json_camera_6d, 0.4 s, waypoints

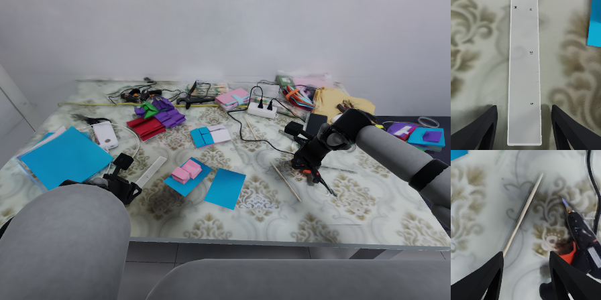R 238 40 724, -29 48 83, 65 -53 54, 43. L -312 130 750, 26 15 95, 90 31 -30, 50. Base. Camera 643, 1 -70 -72
{"right": {"position": [0.238, 0.040, 0.724], "rotation": [-0.697, -0.700, 0.158, 0.655, -0.531, 0.538], "gripper": 0.043}, "left": {"position": [-0.312, 0.130, 0.750], "rotation": [0.339, -0.939, 0.055, 0.904, 0.309, -0.297], "gripper": 0.050}, "base": [0.000, 0.000, 0.000]}

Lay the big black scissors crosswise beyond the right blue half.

{"right": {"position": [0.238, 0.041, 0.724], "rotation": [-0.698, -0.699, 0.157, 0.653, -0.532, 0.539], "gripper": 0.044}, "left": {"position": [-0.315, 0.064, 0.670], "rotation": [0.195, -0.979, 0.066, 0.973, 0.184, -0.142], "gripper": 0.052}, "base": [0.000, 0.000, 0.000]}
